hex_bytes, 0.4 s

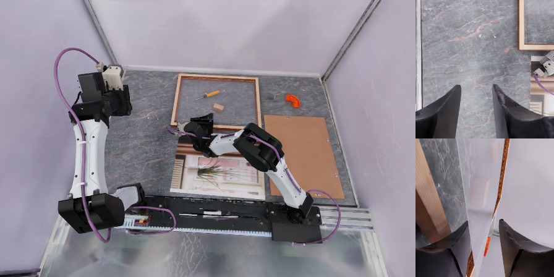R 19 856 576, 4 33 94, 0 -94 33, 33. L -295 642 482, 4 65 76, 100 0 -5, 37. Camera 910, 1 88 48, 100 -1 0

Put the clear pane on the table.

7F49067DE7A980A805FFF800800800800800800906
